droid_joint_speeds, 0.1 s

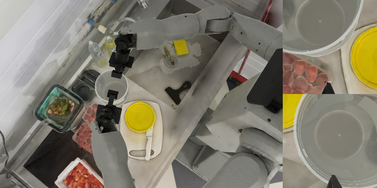R joints -59 -19 62 83 10 -32 84, 594 109 419, -12 41 -90, 93 37 5, 0. L joints 55 74 -65 -113 32 48 47, 524 270 419, 20 -37 -91, -93 -38 -5, 0. Camera 319 330 1499, 12 -18 -98, -82 -58 0

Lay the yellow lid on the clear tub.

[-0.21, 0.03, 0.18, -0.37, -0.31, 0.25, -0.17, 1.00, 0.06, -0.20, -0.06, 0.23, -0.12, -0.05, 0.07, 1.00]
